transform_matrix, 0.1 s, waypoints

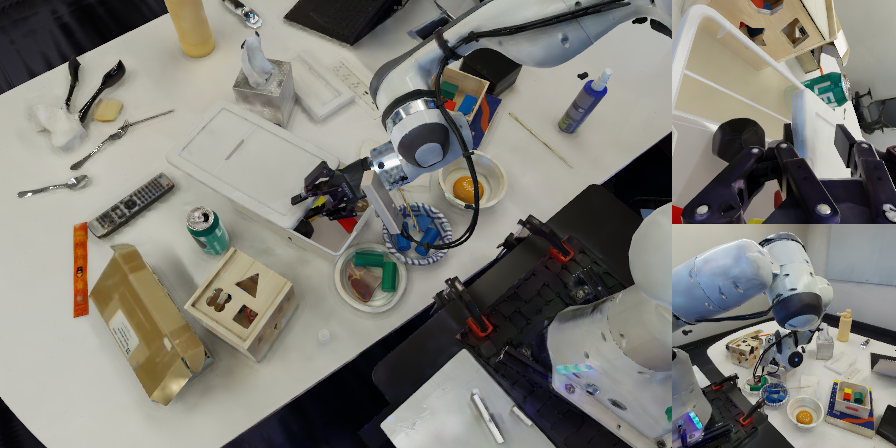R 523 182 123, 37 83 -42, 53 19 83, 41. Camera 151 400 896, 35 -28 -89, -63 -78 0
matrix: -0.766 0.525 0.371 0.523 0.530 0.188 0.827 0.182 0.365 0.830 -0.422 0.123; gripper: 0.041

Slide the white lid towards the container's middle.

matrix: -0.678 0.680 0.278 0.516 0.563 0.238 0.791 0.178 0.472 0.693 -0.545 0.127
